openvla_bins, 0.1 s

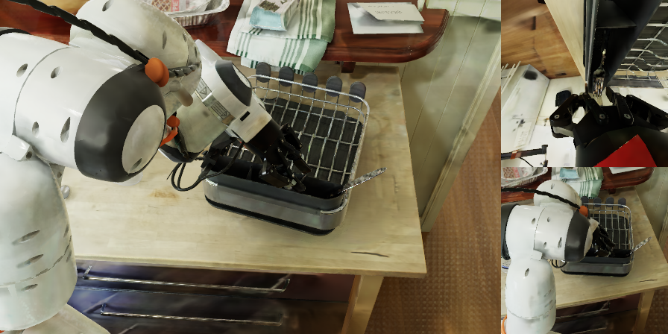R 102 22 1097, 63 64 44, 30 -72 62, 47. Camera 1050, 0 -62 -78

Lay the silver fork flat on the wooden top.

128 128 128 128 128 128 132
